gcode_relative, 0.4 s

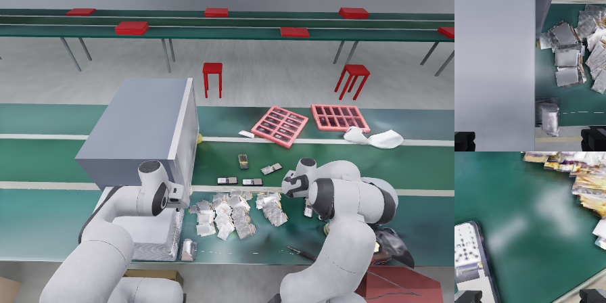R 537 -386 79, -3 -8 -100, 57 81 -9, 69. L 322 273 302, -3 -1 -100, -1 -100 1, 78. Camera -96 17 1131, 67 0 -74, 1 -100 1

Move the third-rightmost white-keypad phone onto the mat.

T1 G91 G1 X49.7 Y93.9 Z-0.4 A-0.6 B0.3 C-19.6 S69.5
